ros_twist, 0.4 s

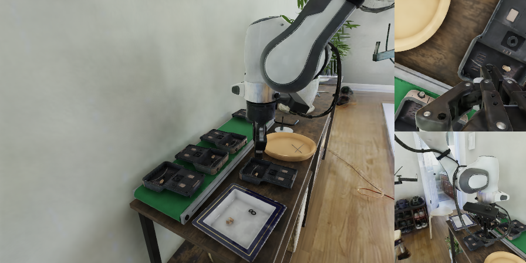R 563 -65 59, 0 -2 -100, -42 91 -2, 9. Camera 380 463 390, 55 -73 -42, -82 -57 -7

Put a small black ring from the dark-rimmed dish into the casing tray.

twist: {linear: {x: -0.001, y: 0.002, z: -0.076}, angular: {x: -0.01, y: -0.01, z: 0.01}}
gripper: {position: 0.000}
